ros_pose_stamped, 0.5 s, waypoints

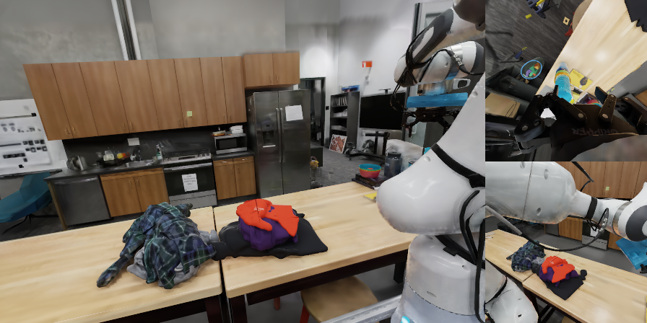R 313 -410 401, 12 -16 -98, 87 49 2, 88. Camera -208 434 566, 94 -23 -26, -26 -96 -9
pose: {position: {x: 0.3128, y: -0.4095, z: 0.4007}, orientation: {x: 0.505, y: 0.857, z: -0.041, w: 0.093}}
gripper: {position: 0.0878}

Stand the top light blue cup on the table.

pose: {position: {x: 0.3102, y: -0.4588, z: 0.4024}, orientation: {x: 0.508, y: 0.855, z: -0.054, w: 0.089}}
gripper: {position: 0.0886}
